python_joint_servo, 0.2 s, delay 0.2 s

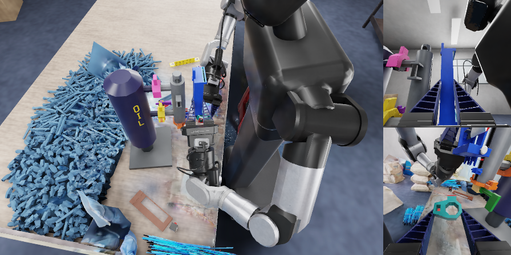R joints -15 -70 65 -114 -5 -33 -77, 203 -39 159, 20 98 -8, 97 -19 17, 56. L joints -16 44 -48 -94 5 -76 50, 234 29 342, 3 -71 70, -100 -3 1, 28. Camera 278 469 887, -3 -53 -85, -100 5 0
right.servo_j([-0.253, -1.226, 1.137, -1.993, -0.088, -0.578, -1.337])
right.gripper.move(0.056)
left.servo_j([-0.277, 0.763, -0.843, -1.648, 0.081, -1.321, 0.880])
left.gripper.move(0.028)

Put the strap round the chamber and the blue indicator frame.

right.servo_j([-0.046, -1.133, 1.024, -2.000, -0.167, -0.591, -1.492])
right.gripper.move(0.015)
left.gripper.move(0.000)
